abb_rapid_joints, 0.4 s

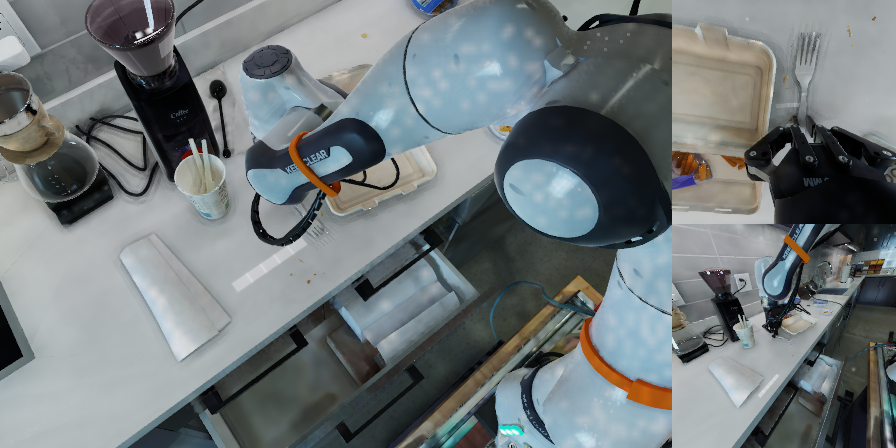R joints -3 22 12 -120 -8 142 19, 579 90 13, 0 0 -100, 10 100 0, 17. Camera 149 327 836, 34 -29 -89, -63 -77 0
MoveAbsJ [-2.9,22.1,11.9,-119.6,-7.7,141.6,19.4], vmax, fine, tool0;
g_MoveTo 17.0;

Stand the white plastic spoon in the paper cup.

MoveAbsJ [-3.5,18.0,12.0,-122.6,-7.4,142.4,19.0], vmax, fine, tool0;
g_MoveTo 0.0;
